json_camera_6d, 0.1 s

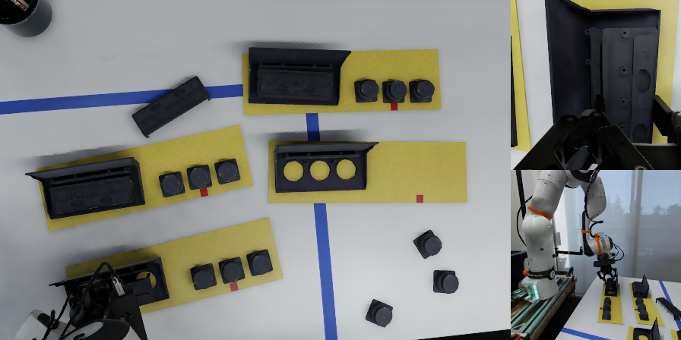R -254 231 892, 1 -21 98, 18 96 21, 49. Camera 966, 6 -5 -100
{"arm": {"position": [-0.254, 0.231, 0.892], "rotation": [0.983, -0.178, -0.044, 0.184, 0.961, 0.205], "gripper": 0.049}}

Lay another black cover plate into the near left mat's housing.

{"arm": {"position": [-0.251, 0.227, 0.894], "rotation": [0.980, -0.187, -0.065, 0.197, 0.958, 0.210], "gripper": 0.010}}
